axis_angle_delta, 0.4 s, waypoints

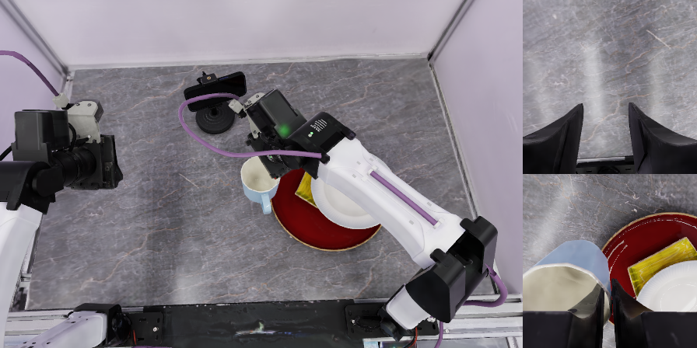R 313 -51 185, 40 27 -87, 57 -82 0, 7. L 294 289 214, 56 -3 -83, -6 -100 -1, 45. Camera 11 -26 848, 39 0 -92, -3 -100 -1

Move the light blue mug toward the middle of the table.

right position: 1.8 10.3 -3.6; rotation: -0.10 0.10 0.99 16.7; gripper: 0.0
left position: 0.0 0.0 0.0; gripper: 4.6
